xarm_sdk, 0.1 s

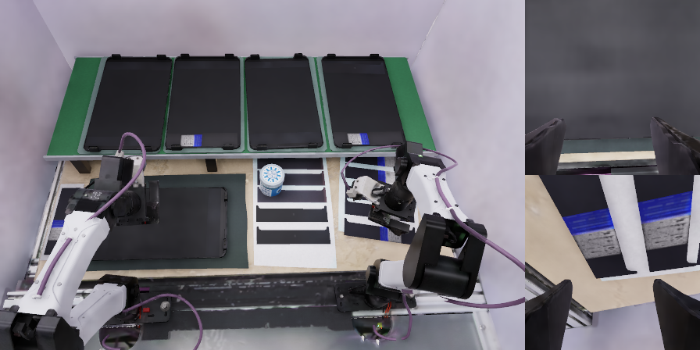R 178 -390 65, -1 -1 -100, 91 -41 -1, 66. L 201 271 105, 44 -6 -89, 0 -100 6, 70. Camera -180 19 963, 49 -6 -87, -6 -100 3
right.set_servo_cartesian([178.4, -389.7, 65.1, -179.6, 0.5, 65.8])
right.set_gripper_position(629)
left.set_servo_cartesian([200.5, 271.0, 104.6, 176.0, -26.3, 1.6])
left.set_gripper_position(665)

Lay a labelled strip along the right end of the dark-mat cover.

right.set_servo_cartesian([162.8, -393.2, 44.3, -179.9, 0.3, 78.7])
right.set_gripper_position(637)
left.set_servo_cartesian([223.3, 199.6, 117.3, 177.1, -29.1, 6.0])
left.set_gripper_position(850)
